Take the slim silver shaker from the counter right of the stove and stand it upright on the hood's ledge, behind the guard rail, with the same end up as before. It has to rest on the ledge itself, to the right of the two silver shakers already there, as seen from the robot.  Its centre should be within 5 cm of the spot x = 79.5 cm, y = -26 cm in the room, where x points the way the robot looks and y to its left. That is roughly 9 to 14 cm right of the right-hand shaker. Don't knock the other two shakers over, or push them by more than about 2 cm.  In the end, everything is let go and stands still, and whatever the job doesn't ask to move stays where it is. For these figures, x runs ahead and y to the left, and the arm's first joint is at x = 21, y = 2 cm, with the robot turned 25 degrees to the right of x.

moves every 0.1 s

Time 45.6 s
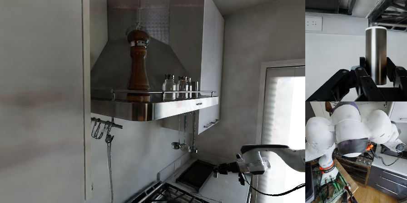C505 R619650520419538544453500412032e696579389

R501430462499505497490
R501431462499505497490e499447449
R502431462499505497490e495450447
R502432462499506497490
R503433464499506497490
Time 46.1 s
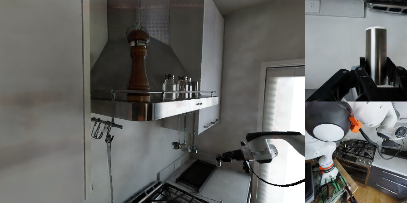C505 R618622509420538547449499414032e695562372

R502433464499506497490
R501433464500505497490
R500434464499505497490e477464443
R500434464499504497490e479470444
R500434466499504497490
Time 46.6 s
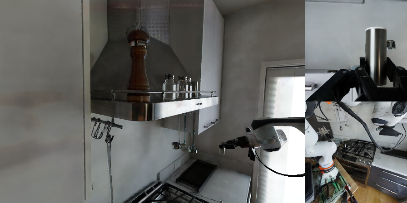C505 R618595498424539552443499418032e688548353

R500433467500504497490
R500431467501504497490
R500428467501503498490
R500425467502503499490
R501422467502503499490
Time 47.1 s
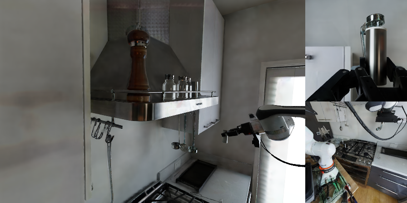C505 R616572488428542555438498421032e683543338

R500417467503503500490
R502434474503501500490
R502432474504501500490
R501429473503502499490
R499418470504503499490
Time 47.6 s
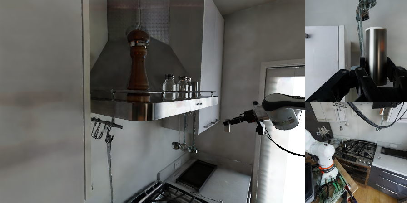C505 R614551480430542558436497424032e682542329

R499432476504502499490
R499430475504502499490
R499428475503503499490
R497418474504504498490
R498433478504503498490
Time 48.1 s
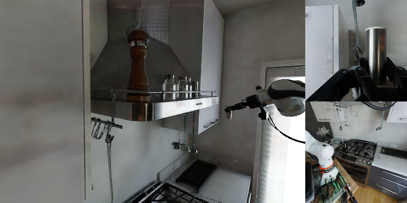C505 R612530473431541560433497426032e679542325

R497430479504503498490
R495428481504504498490
R492418481504504498490
R486411484504505498490
R490431490504504497490
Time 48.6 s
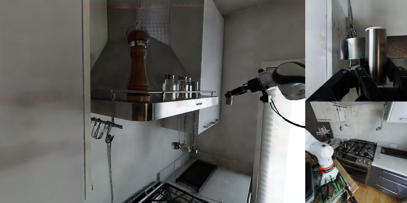C505 R607508466433541562431496427032e674540326

R488431494504505497490
R480433505503505497490
R470428512504506497490
R475441511504505497490
R484457508504504497490
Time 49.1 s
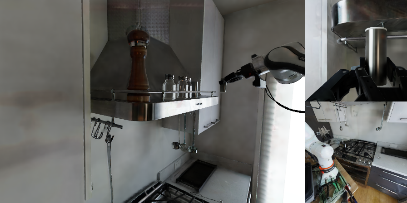C505 R598491469436542564429497430032e664538335

R494470503504503498490
R504475498504502499490
R509477493504501499490
R510478491504501499490
R508482491504500499490
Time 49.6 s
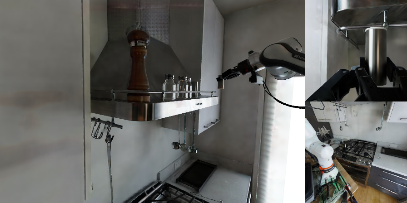C505 R597486470437542566427499431032e659538339

R505490494
R501497497
R499502498
R498503499
R498503499
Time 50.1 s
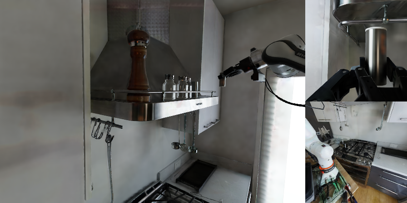C505 R598484469438541567427500432032e659538339

R499503499
R500503500
R501503500
hold
hold
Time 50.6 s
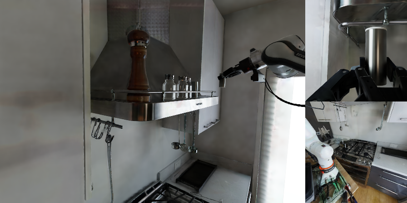C505 R598485469438541567427501431032e659538339

hold
R500498499
R499498499
hold
hold
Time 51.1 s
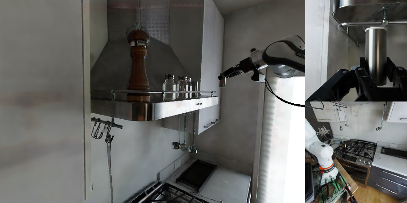C505 R598485469438541566427501431032e660538339

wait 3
R487499510
R475500519
R469500523
R462499530
R459497533
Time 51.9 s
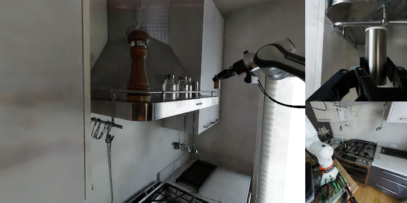C505 R591487473437542566428501431032e656538342

R462495532
R470502526
R478508519
R486507511
R493509505
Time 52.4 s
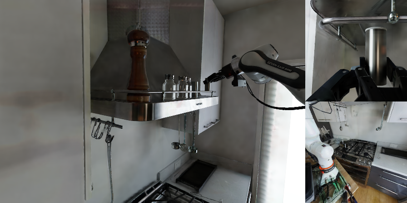C505 R581491481438541567427502431032e649539349

R498511501
R500513499
R500514497
R500513495
R500511494
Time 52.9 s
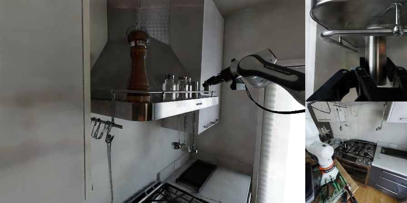C505 R581495483438541567427501432032e651539347

R499510494
R499510494
R499509495
R499506495
R500504496
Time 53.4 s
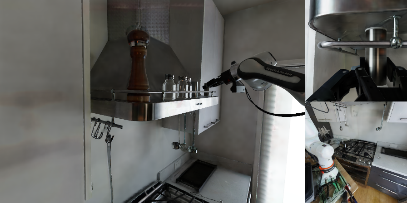C505 R581498482438541567427500432032e653539345

R500501496
R500500497
R499500497
R499500497
R499500498
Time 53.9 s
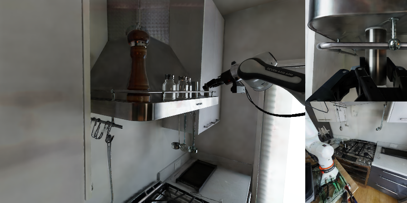C505 R581499481437541567427501431032e653538344

hold
hold
hold
hold
hold
R501500501500501501527
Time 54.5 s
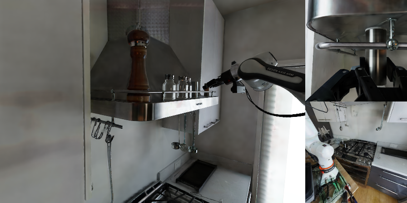C505 R581499481437541567427501431032e654538344

R501500501500500501527
R500500500499500500527
R500500500499500500519
R500500500499500500511
hold
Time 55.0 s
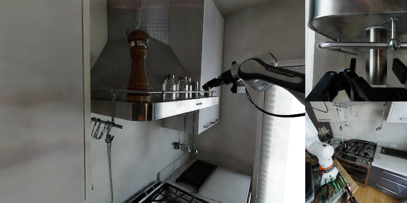C505 R581499481437540567427501431059e654538344

hold
hold
hold
hold
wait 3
R507489491
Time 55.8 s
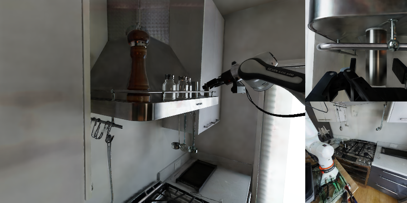C505 R581499481437541566427501431059e654538344

R516479482
R525465473
R532455466
R526465474
R516480485
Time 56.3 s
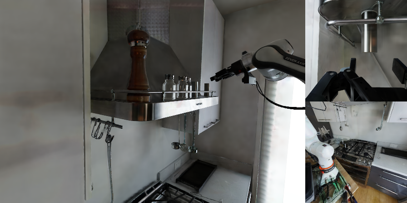C505 R590486471436540566428500430059e657538342

R505495497
R499502504
R498504506
R498503505
R499501504
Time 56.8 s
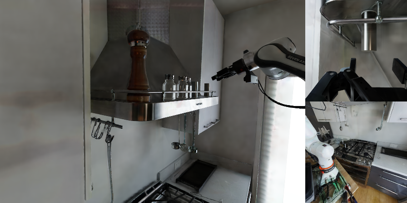C505 R590486471437541566428500431059e657538341

R500499502
R501497501
R501497501
R501498501
hold
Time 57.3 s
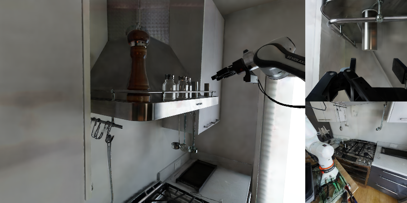C505 R590486471437541566427500431059e657538342

hold
hold
hold
hold
hold
hold
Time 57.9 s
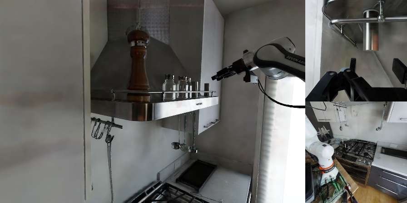C505 R591486472438541567427501431059e657538342

hold
hold
hold
hold
hold
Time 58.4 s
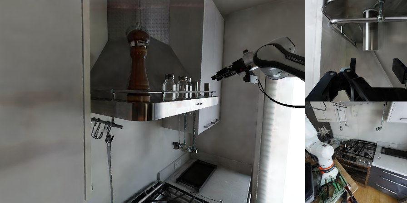C505 R590486471438541567427501431059e657538342

hold
hold
hold
hold
hold
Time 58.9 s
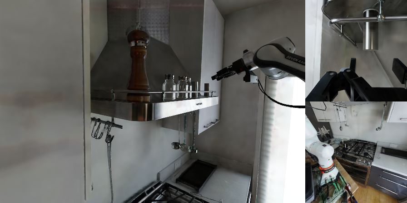C505 R590486471438541567427501432059e657538342

done
